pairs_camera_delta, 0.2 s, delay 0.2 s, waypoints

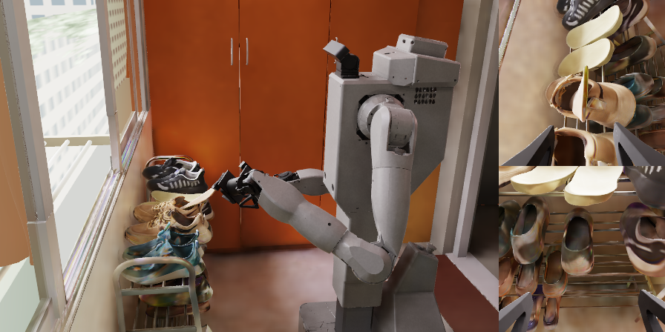R -34 144 2079, -92 38 5, -9 -35 93, 89. L -105 86 1735, -58 17 80, 66 67 34, 48. Base. Camera 857, 0 -94 -34

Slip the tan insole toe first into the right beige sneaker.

R: position x=+0 y=+0 z=+0 | L: position x=+10 y=-3 z=-15 rotation rx=-0.4 ry=+0.1 rz=-0.7 grip=+14 | base forward=+0 left=+0 turn_left=+0.0
